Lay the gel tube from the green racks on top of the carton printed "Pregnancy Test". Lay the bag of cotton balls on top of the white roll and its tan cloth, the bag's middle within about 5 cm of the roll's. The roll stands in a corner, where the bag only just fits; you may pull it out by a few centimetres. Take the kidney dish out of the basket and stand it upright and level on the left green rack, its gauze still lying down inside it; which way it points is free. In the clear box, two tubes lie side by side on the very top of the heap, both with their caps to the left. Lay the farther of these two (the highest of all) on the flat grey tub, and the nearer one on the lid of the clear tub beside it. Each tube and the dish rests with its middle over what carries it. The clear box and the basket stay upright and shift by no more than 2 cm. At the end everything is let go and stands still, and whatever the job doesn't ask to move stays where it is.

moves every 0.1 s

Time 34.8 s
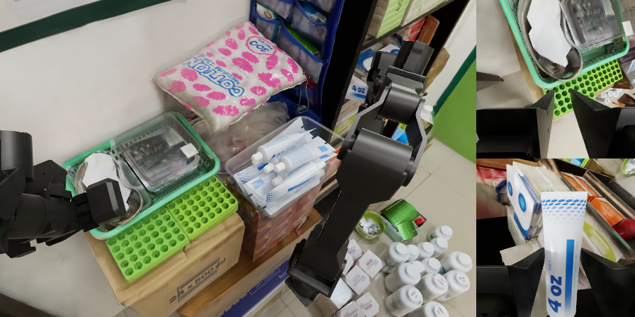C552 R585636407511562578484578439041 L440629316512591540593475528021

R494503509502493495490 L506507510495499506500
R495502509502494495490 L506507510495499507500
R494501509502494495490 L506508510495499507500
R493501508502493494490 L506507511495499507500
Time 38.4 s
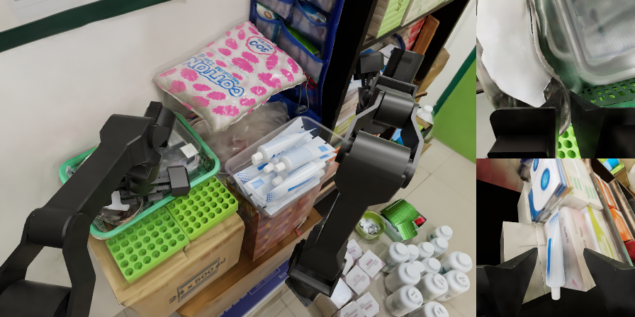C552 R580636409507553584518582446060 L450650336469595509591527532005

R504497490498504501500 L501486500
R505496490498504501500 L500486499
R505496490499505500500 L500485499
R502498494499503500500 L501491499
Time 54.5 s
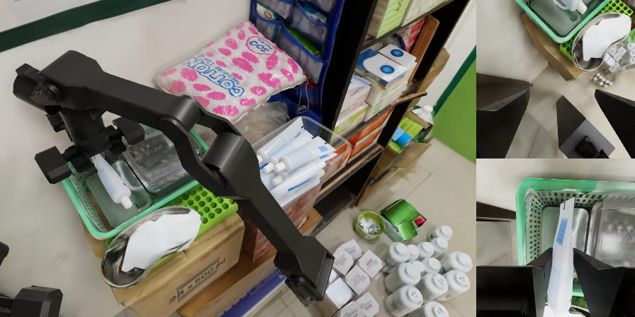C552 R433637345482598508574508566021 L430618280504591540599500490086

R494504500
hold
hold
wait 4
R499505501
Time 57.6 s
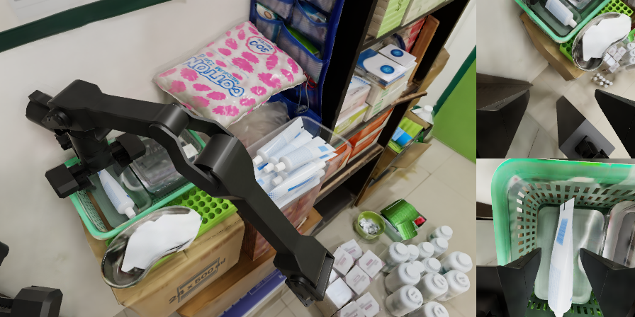C552 R431650347483598507574508567050 L430618280504591540599500490086

R501487499
R501488500
R502488499
R502487498
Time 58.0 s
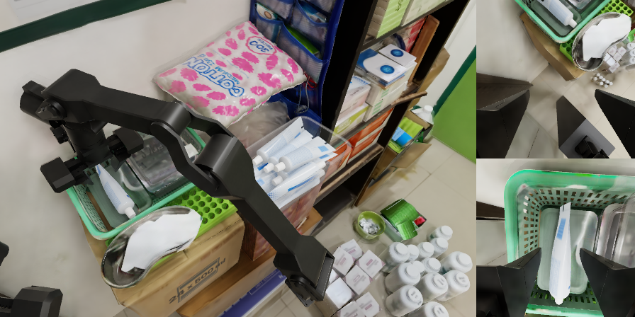C552 R431645346483598507574508567050 L430618280504591540599500490086

R502488497
R502487497
R503488498
R503488498
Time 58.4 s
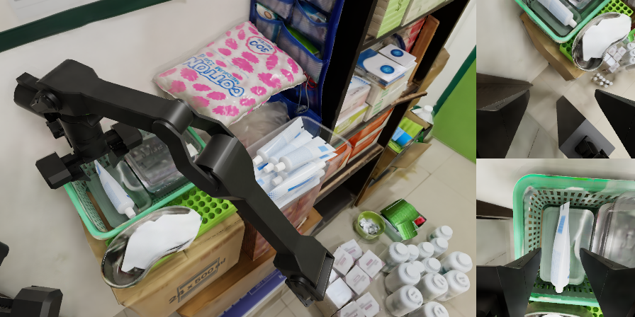C552 R432640345483598507574508567050 L430618280504591540599500490086

R501492498
R500498499
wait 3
R502497500
R509492503500502501500
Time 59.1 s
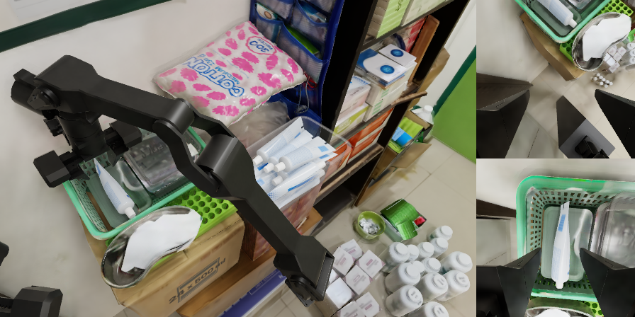C552 R433638345483598507574508567050 L430618280504591540599500490086

R517484506501504502500
R526476509502506503500
R534472508502507504500
R543469508502509505500
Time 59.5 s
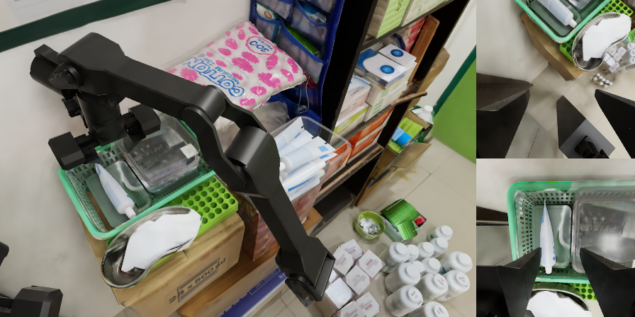C552 R444628348479597511579510561050 L430618280504591540599500490086

R549468506502510505500
R553470503502511506500
R556474499503512506500
R558478495503512506500
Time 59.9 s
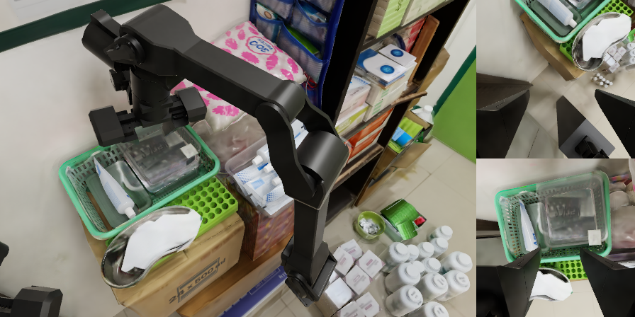C552 R465616349474595518587515548050 L430618280504591540599500490086

R557483493503512505500
R554488490504511505500
R549493488503511505500
R544498488503510505500
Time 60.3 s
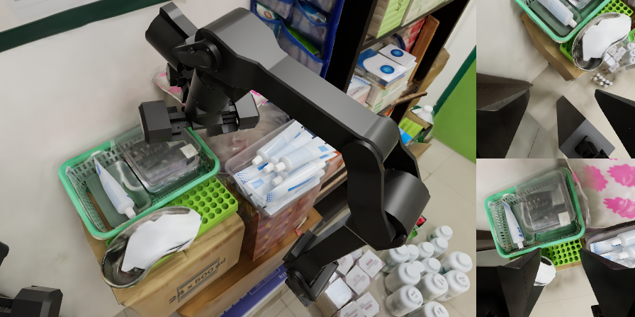C552 R484611345471592526591519536050 L430618280504591540599500490086

R537501488503508504500
R530503490502507503500
R521503492502505502500
R512502495501503502500
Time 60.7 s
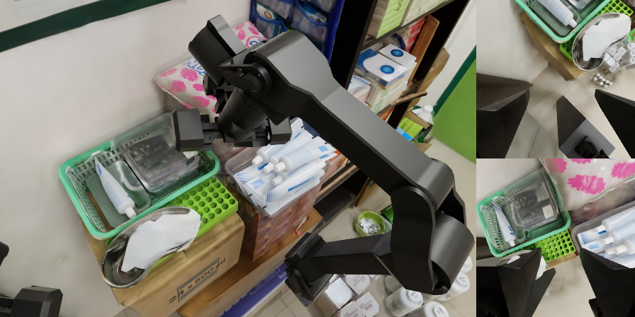C552 R497612341470589533594522527050 L430618280504591540599500490086

R505501498
hold
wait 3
R502502503500503499500
R510505513498510498500
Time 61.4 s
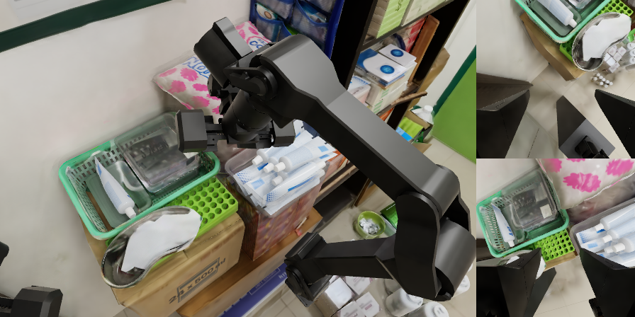C552 R498612341470590533594522524050 L430618280504591540599500490086

R521511525496519497500
R533516536494529496500
R545519539492535495500
R555522539491539494500
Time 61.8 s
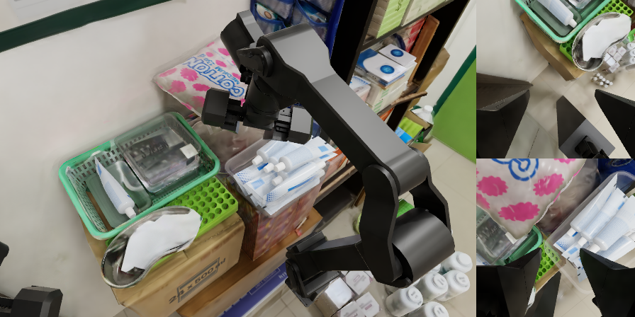C552 R513619355490594533597516482050 L430618280504591540599500490086

R562523533490540495500
R566523526491539496500
R565520518492537496500
R557518509492532497500
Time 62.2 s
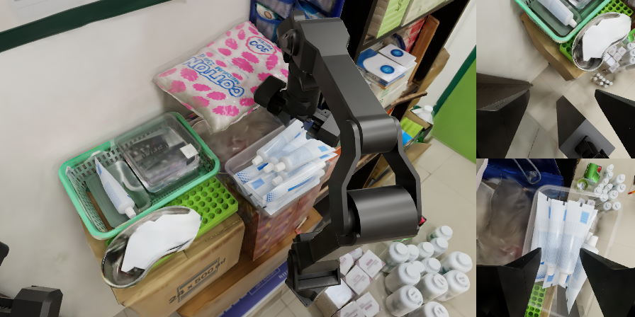C552 R538627364511597520575505434050 L430618280504591540599500490086

R544514504494525498500
R527509501496515499500
R511504500499506499500
R502501500
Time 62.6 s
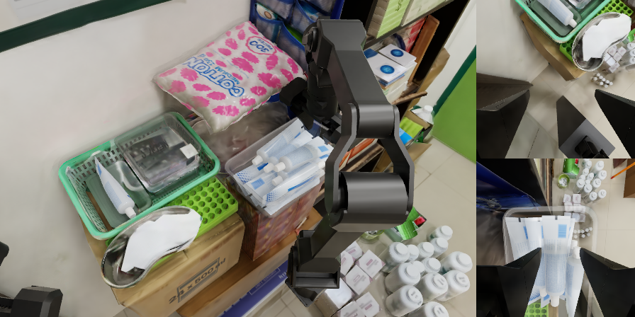C552 R547630364516598514561501421050 L430618280504591540599500490086

hold
hold
hold
R500506502500500500514
R500511503500500500514
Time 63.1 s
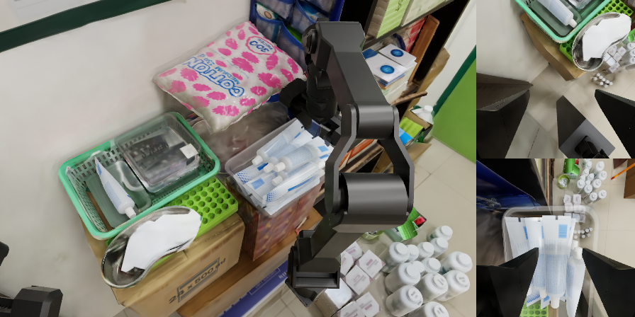C552 R547631364516598514562501421057 L430618280504591540599500490086

R500514503500500500507
R500514503
R500514504
R500514503
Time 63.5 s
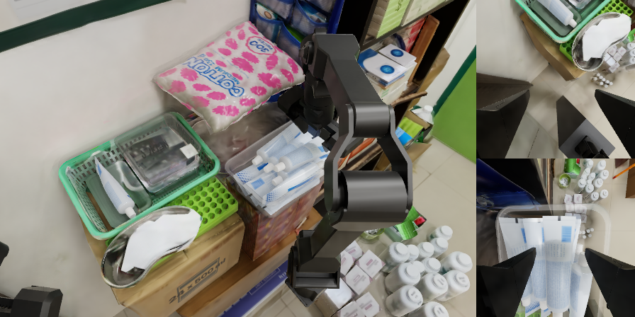C552 R547637365516598514562501421064 L430618280504591540599500490086

R501514503
R502514503
R502514502
R502514502
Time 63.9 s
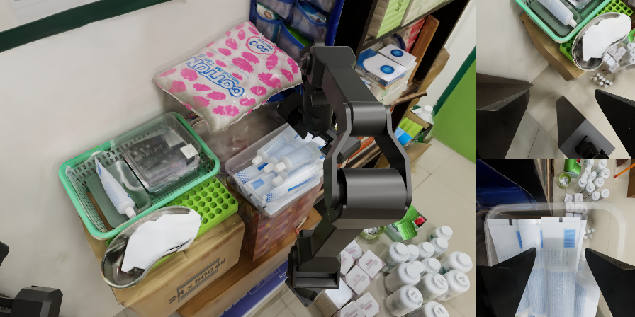C552 R547643366516598514561501421064 L430618280504591540599500490086

R502511502
R501508502
R500504501
hold
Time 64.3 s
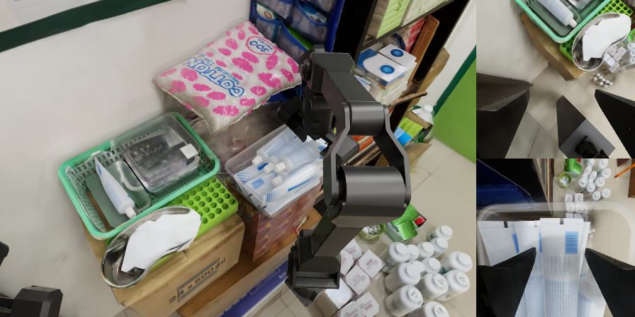C552 R548645367516598514561501421064 L430618280504591540599500490086

R500501500499500500460
R500501500499500500460
R500500500500500500460
R500500500500500500460
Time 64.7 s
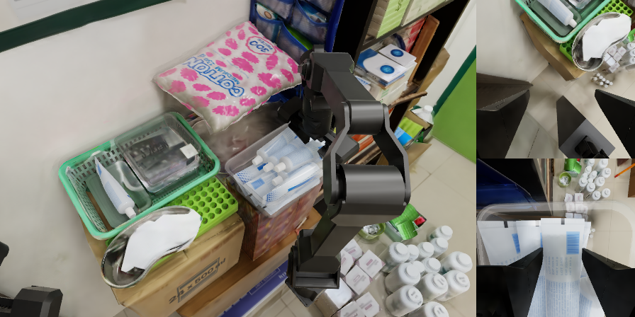C552 R548646367516598514561501421045 L430618280504591540599500490086

R500500499500500500460
R500500500500500500460
R500495499
R499489499
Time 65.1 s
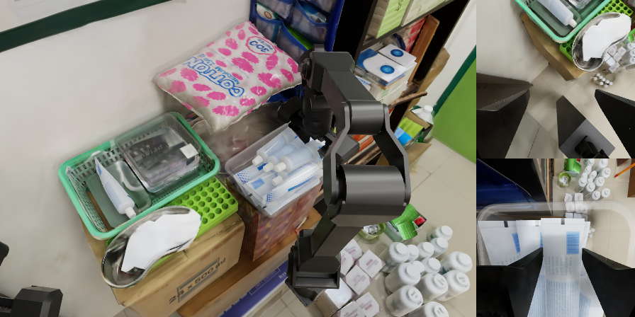C552 R548645366516598513561501421045 L430618280504591540599500490086

R499486500
R500485500
R500485500
R499486499
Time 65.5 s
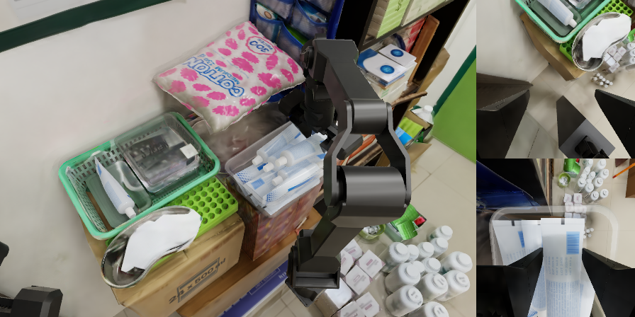C552 R548639366516598513562500421045 L430618280504591540599500490086

R499486498
R499486497
R499485498
R498486498
